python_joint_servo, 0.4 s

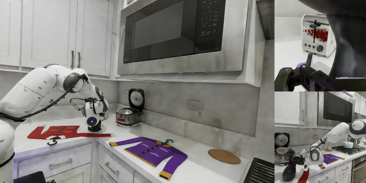R joints 0 33 32 -107 138 139 7, 655 456 152, 55 83 -4, 83 -55 9, 87. Camera 29 -705 440, 70 71 -4, 71 -70 7
arm.servo_j([-0.004, 0.584, 0.558, -1.865, 2.406, 2.428, 0.127])
arm.gripper.move(0.087)

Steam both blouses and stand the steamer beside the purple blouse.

arm.servo_j([-0.004, 0.586, 0.557, -1.863, 2.403, 2.428, 0.127])
arm.gripper.move(0.047)
